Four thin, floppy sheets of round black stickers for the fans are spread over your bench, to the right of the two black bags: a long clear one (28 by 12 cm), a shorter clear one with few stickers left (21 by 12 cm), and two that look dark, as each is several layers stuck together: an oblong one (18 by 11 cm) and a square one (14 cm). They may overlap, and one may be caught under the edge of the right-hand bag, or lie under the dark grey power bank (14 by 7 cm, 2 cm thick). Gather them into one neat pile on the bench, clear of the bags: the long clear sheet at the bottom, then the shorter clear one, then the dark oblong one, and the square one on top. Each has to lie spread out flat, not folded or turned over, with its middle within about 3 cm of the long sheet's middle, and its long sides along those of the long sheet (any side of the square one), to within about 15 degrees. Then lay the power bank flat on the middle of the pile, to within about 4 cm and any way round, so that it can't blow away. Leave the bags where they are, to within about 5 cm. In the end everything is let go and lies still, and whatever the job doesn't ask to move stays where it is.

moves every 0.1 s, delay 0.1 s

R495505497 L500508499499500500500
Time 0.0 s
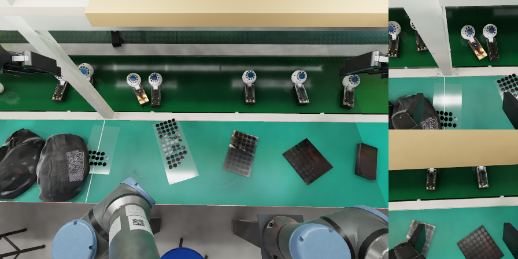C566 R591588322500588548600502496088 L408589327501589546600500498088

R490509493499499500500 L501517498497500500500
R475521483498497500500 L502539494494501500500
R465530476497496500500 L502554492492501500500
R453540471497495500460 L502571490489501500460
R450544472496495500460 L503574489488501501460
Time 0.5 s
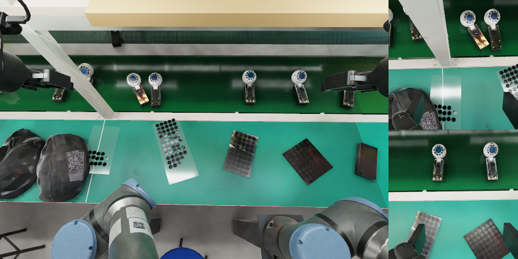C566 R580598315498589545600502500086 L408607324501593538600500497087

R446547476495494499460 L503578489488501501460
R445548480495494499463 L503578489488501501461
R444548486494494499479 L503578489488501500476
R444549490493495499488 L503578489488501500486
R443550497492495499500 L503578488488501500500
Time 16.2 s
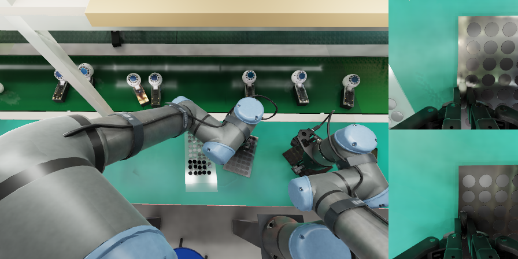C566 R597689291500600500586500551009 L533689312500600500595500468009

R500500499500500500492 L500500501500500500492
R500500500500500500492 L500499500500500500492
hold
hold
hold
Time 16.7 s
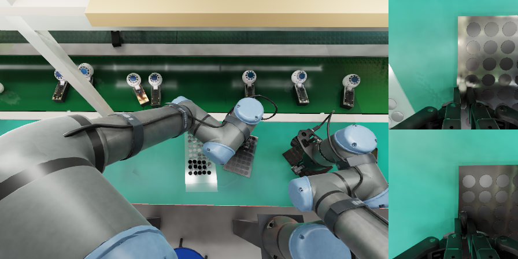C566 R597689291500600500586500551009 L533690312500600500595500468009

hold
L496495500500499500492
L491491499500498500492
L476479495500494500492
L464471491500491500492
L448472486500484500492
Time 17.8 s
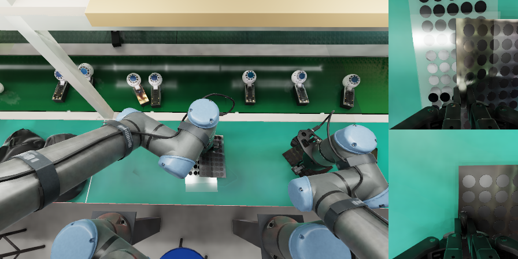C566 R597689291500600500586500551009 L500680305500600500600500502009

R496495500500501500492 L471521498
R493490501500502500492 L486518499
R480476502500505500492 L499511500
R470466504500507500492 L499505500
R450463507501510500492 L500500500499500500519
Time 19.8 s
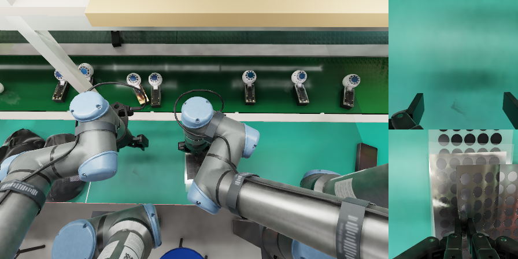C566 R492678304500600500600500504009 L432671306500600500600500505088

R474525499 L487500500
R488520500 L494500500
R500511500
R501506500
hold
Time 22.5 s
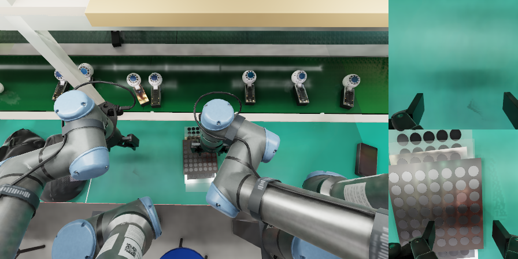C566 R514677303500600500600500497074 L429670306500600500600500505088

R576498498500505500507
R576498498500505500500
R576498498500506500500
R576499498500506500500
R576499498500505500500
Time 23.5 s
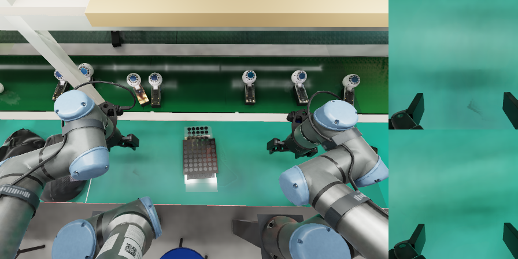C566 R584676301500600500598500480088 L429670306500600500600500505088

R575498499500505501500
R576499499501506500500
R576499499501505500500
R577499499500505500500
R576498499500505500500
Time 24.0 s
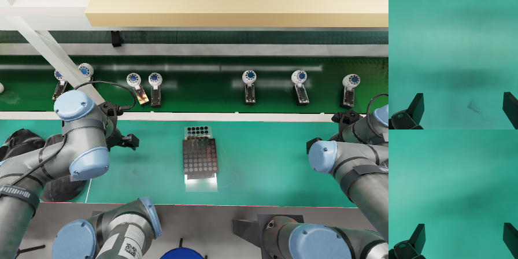C566 R618676299500600500596500472088 L429670306500600500600500505088

R576498499500506500500
R576499498500505500500
R576499499500505500500
R571499499500505500500
R566499499501505500500
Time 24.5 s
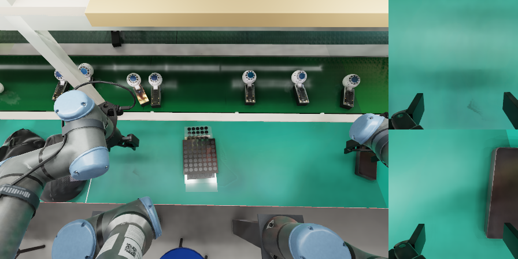C566 R653676298500600500593500464088 L429670306500600500600500505088

R547499499500503500500
R532499499
R513499500
R506500500
hold
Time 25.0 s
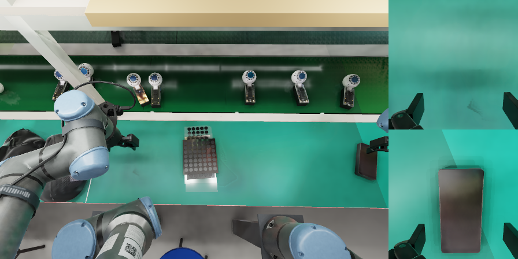C566 R670676298500600500592500460088 L429670306500600500600500505088

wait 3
R500508500
R500517499
R500531499
R500538498
R500532498
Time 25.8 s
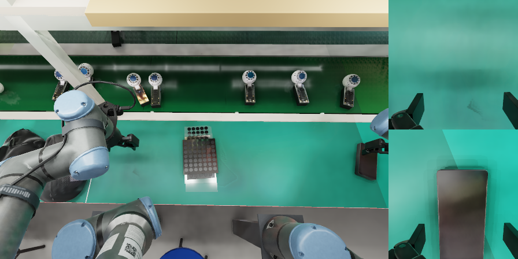C566 R670683298500600500592500461088 L429670306500600500600500505088

R500521498
R500508499500500500460
R500503499500500500460
R500499500500500500460
R500499500500500500460
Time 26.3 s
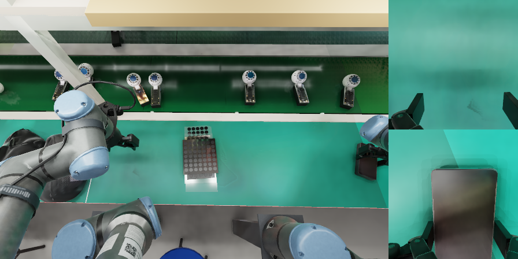C566 R670690297500600500592500461068 L429670306500600500600500505088

R500499500500500500460
R501499500500500500460
R501499500500500500460
hold
hold
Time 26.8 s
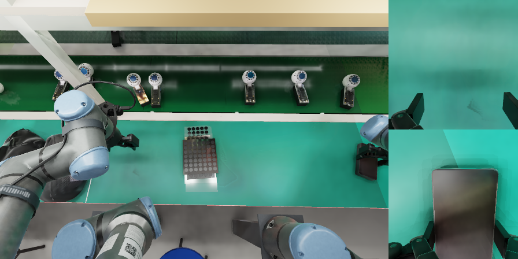C566 R670690297500600500592500461067 L429670306500600500600500505088

hold
R500493500
R500486500
R492471501
R484462501500499500490
R459467502500497500490
R441479502500495500490
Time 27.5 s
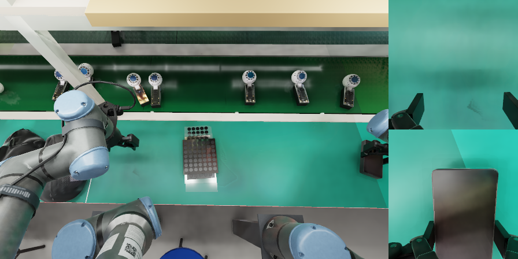C566 R666679298500600500592500461067 L429670306500600500600500505088

R424494502500494500490
R423497503500494500490
R421501503500494500490
R422500503500494500490
R422501502500494500490
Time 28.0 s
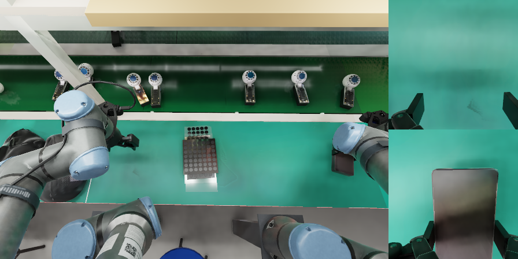C566 R633676299500600500595500470067 L429670306500600500600500505088

R422500502500494500490
R421501502500494500490
R422501502500494500490
R422501502500494500490
R422500502500494500490
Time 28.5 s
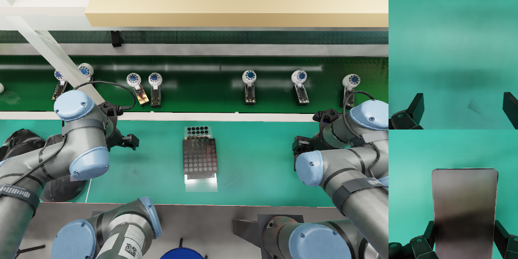C566 R597676301500600500598500479067 L429670306500600500600500505088

R422501501500494500490
R422501501500494500490
R422501501500494500490
R422500502500494500490
R422500503499494500490
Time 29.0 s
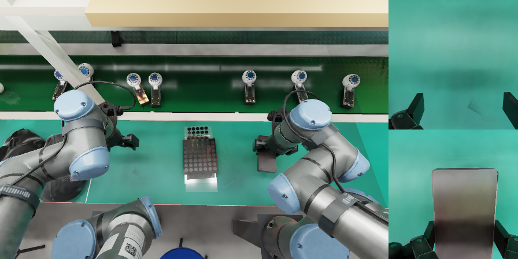C566 R562676302500600501599500489067 L429670306500600500600500505088

R422501503499494500490
R421501503500494500490
R421501502500494500490
R422501502500494500490
R422503502500494500490
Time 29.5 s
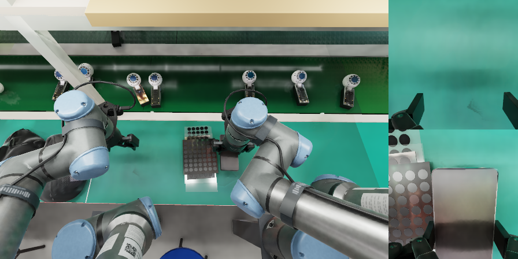C566 R526676303500600500600500498067 L429670306500600500600500505088

R434514501500495500490
R447524502500496500490
R473527501
R487523500
R499516499
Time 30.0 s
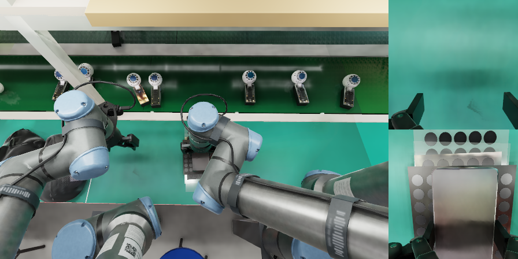C566 R502683305499600500600501505067 L429670306500600500600500505088

R500513499
R501507499
R501504499
hold
hold
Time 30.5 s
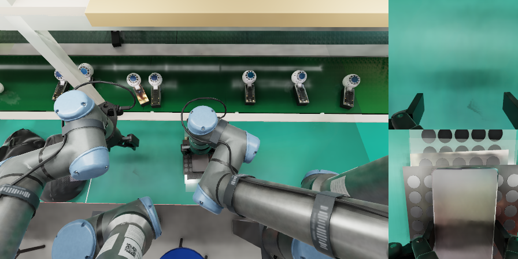C566 R502687304499600500600501505067 L429670306500600500600500505088

R500500499500500499518
R500500499500500499518
R500497500500500500518
R500494500500500500511
R501477500
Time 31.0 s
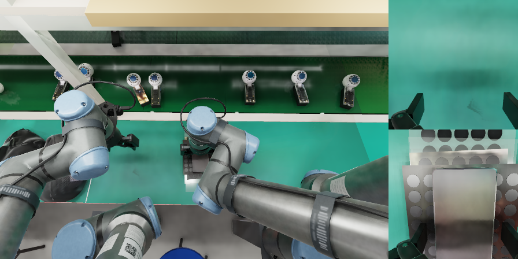C566 R502686304500600500600500505084 L429670306500600500600500505088

R502462500
R506443501
R510437500
R509448500
R506465500
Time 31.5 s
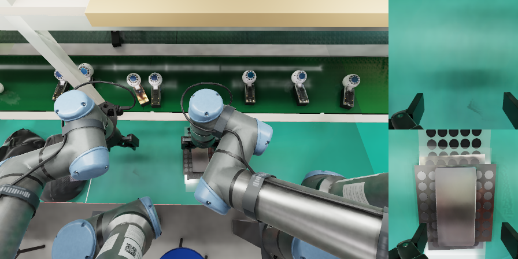C566 R504666304500600500600500505084 L429670306500600500600500505088

R503485500
R502493500
hold
hold
hold
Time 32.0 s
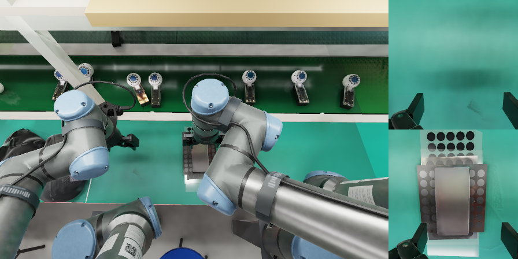C566 R506660304500600500600500505084 L429670306500600500600500505088

hold
hold
hold
hold
hold
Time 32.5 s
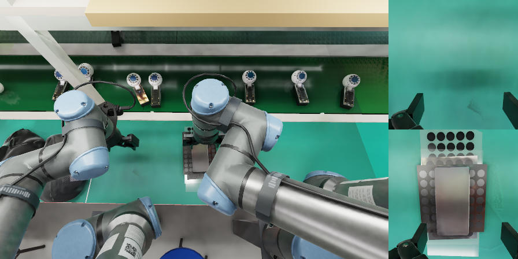C566 R506660304500600500600500505084 L429670306500600500600500505088

hold
hold
hold
hold
hold
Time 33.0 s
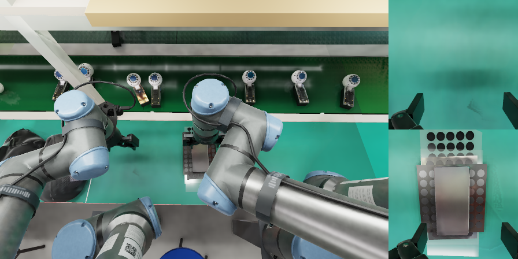C566 R506660304500600500600500505084 L429670306500600500600500505088

done
